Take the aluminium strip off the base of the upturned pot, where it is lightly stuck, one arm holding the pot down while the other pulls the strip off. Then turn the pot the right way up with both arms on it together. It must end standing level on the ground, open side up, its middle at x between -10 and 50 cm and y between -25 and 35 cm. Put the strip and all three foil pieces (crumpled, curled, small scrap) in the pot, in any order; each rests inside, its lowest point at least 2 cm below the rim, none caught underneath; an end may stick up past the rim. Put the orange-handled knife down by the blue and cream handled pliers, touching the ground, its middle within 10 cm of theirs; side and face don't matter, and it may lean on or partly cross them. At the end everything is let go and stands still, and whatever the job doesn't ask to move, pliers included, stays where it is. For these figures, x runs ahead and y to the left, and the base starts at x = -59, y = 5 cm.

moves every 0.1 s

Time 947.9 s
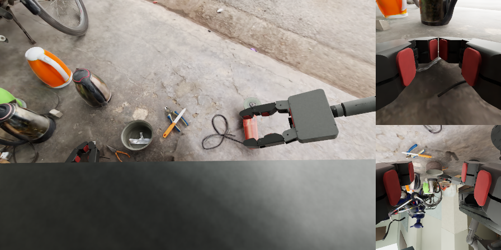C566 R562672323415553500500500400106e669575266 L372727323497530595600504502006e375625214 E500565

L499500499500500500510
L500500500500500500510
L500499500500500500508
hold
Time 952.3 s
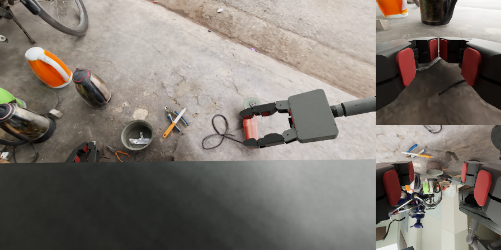C566 R562672323415553500500499400106e669575266 L371727322497530595600504502007e375625213 E500565

L500500500500500500510
L500500500500500500510
L500500500500500500508
hold
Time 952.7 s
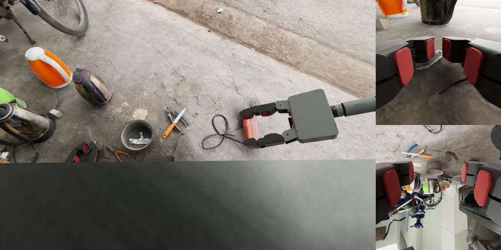C566 R562672323415553500500499400106e669575266 L371727322497531595600504502018e375625213 E500565

hold
hold
hold
hold
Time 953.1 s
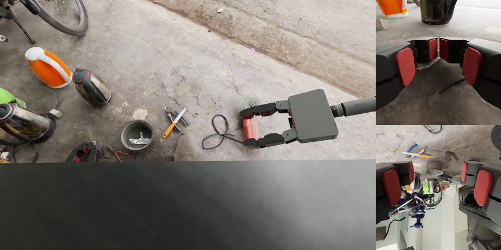C566 R562672323415553500500499400106e669575266 L371727322497531595600504502005e375625213 E500565

L500500500500500500510
L500499500500500500510
L500499500500500500510
L500500500500500500508
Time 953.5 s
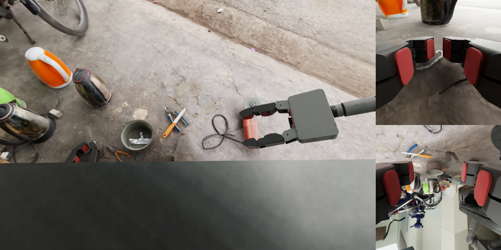C566 R562672323415553500500499400106e669575266 L371727322496531595600504503020e375625213 E500565

hold
hold
L500497500500500500540
L500494500500500500540
